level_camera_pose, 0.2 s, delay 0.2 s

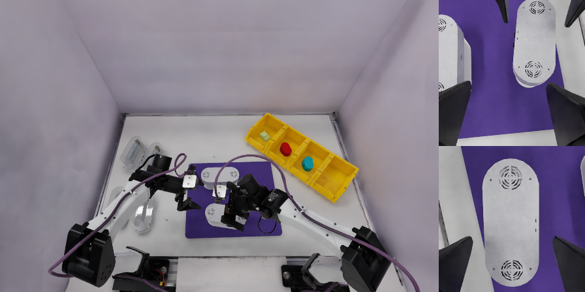R 30 866 275, -67 73 10, 17 1 99, 90. L -80 826 325, 90 43 -7, -8 2 -100, 86. Camera 989, -1 84 55, 100 1 0
R508717319433573510517501599090 L480707331590543493492502400086

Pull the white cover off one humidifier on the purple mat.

R507716319432572510516501599091 L477720323593533485486497401087
